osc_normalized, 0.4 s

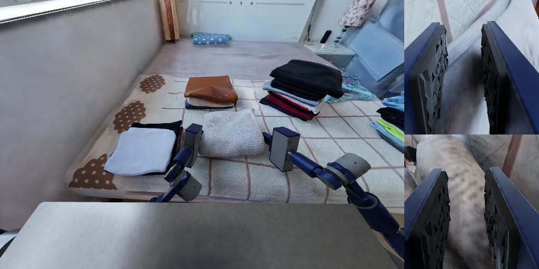R 519 -303 58, 88 14 -45, -44 -11 -89, 16. L 529 2 57, 86 -24 -45, 43 -15 89, 15. Base. Camera 116 0 539, 65 -1 -76, 0 -100 2

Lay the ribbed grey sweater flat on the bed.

[-0.019, 0.025, -0.083, 0.010, -0.015, 0.017, 0.64, -0.012, 0.011, -0.106, 0.002, -0.009, 0.008, 0.68, 0.000, 0.000, 0.000]
